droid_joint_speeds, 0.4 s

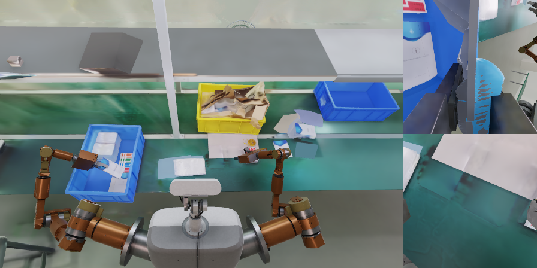R joints 138 -80 -67 -107 38 108 -10, 481 -288 141, 37 46 -81, 46 -85 -27, 84. L joints 53 51 -112 -97 -99 105 -28, 373 498 238, -2 -80 -59, -3 -59 80, 9. Camera -162 -3 1380, 55 -3 -84, -2 -100 2

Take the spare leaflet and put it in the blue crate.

[-0.05, 0.09, 0.21, 0.35, -0.27, -0.28, 0.17, 0.00, 0.25, 0.33, 0.06, 0.05, 0.51, -0.10, 0.40, 1.00]
